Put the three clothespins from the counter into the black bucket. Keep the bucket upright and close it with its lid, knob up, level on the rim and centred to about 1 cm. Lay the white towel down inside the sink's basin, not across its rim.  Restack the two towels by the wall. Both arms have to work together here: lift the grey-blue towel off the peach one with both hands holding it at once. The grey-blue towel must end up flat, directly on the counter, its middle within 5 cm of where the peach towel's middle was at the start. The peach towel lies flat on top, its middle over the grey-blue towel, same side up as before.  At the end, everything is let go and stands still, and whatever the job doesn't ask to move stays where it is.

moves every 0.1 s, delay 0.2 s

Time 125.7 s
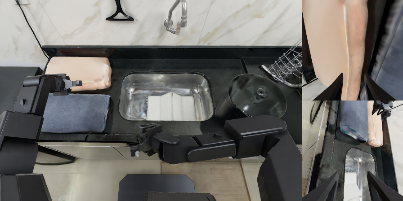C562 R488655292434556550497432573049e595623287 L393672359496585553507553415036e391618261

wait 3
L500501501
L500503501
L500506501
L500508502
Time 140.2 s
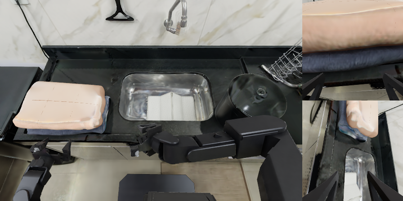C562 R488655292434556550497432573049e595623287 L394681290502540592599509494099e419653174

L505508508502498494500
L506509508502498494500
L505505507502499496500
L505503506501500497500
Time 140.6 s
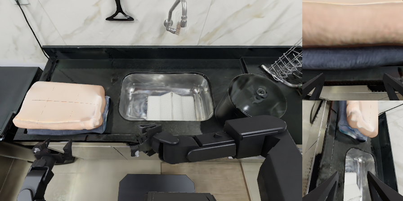C562 R488655292434556550497432573049e595623287 L394684290500539592600503499099e421655175

L505501506
L505501507
L505500507
L505501507
L504500505
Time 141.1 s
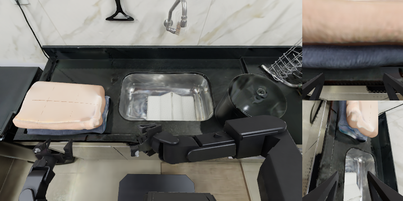C562 R488655292434556550497432573049e595623287 L394685290500538592600502500099e422656175

L502501502
hold
hold
hold
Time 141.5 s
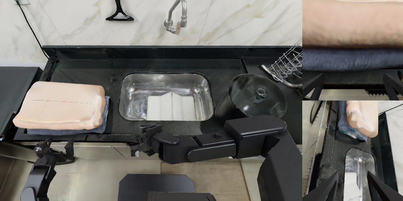C562 R488655292434556550497432573049e595623287 L395685292501537593600500499099e422657177

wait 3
L500500502
L500500504
L500500509
L500500513
L499499517
L498499519
L500498524
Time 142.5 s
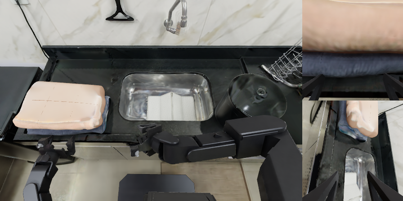C562 R488655292434556550497432573049e595623287 L395685296501537593600499500099e422658180

L500498527
L499497531
L496497533
L495498536
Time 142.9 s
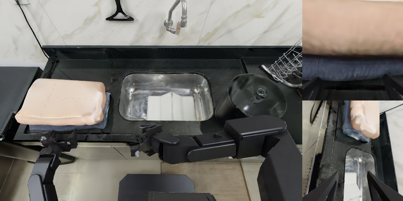C562 R488655292434556550497432573049e595623287 L396686304501537593600497500099e421661188

L494498536
L494498536
L494498536
L494498536
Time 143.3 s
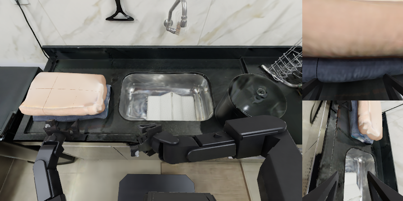C562 R488655292434556550497432573049e595623287 L396686317502537593600497499099e419662200

L493499536
L493499535
L493500535
L493500534
